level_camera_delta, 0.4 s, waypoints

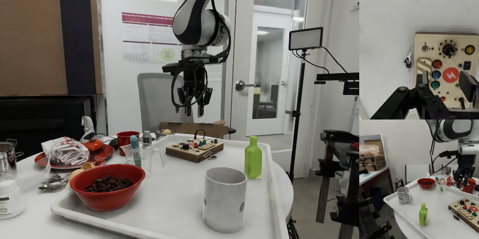R 52 109 745, 1 100 -1, -79 1 61, 42. Camera 276, 0 17 99, 100 0 0

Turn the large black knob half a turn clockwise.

R498502502501500500499
